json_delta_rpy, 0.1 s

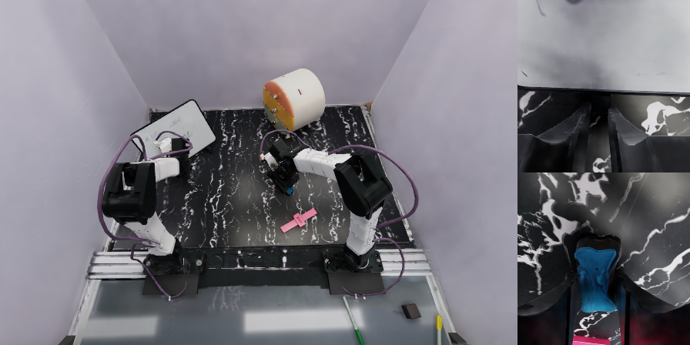R 292 -92 17, 17 16 -97, 71 -71 0, 30. L 381 357 22, 52 47 -71, 68 -73 0, 17. Camera -124 16 851, 51 0 -86, -1 -100 0

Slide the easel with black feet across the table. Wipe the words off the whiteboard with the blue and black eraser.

{"right": {"rotation": {"roll": -0.3, "pitch": 0.0, "yaw": 0.0}, "grip": 0.23}, "left": {"position": {"x": 0.2, "y": -0.2, "z": 0.5}, "grip": 0.09}}
